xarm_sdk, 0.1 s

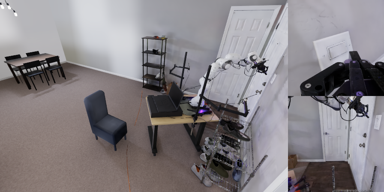R 756 -108 539, 46 -57 -68, -36 58 -73, 0. Camera -1028 -1585 1211, 9 85 -52, 99 -11 0
arm.set_servo_cartesian([755.6, -108.2, 539.4, -133.0, 3.8, -144.3])
arm.set_gripper_position(0)

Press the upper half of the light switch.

arm.set_servo_cartesian([761.2, -110.6, 547.0, -132.1, 3.5, -143.4])
